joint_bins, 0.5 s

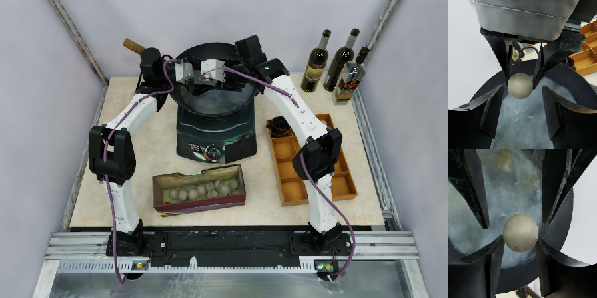R joints 30 122 132 -49 -19 -65, 495 -1 270, 48 65 -59, 79 -3 61, 41. L joints -12 117 95 25 75 26, 476 34 295, 4 -100 2, -87 -4 -48, 58. Camera -154 -25 959, 48 3 -88, 0 -100 -4

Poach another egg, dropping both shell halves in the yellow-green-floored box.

128 129 130 127 128 128 88 127 129 131 126 128 127 169
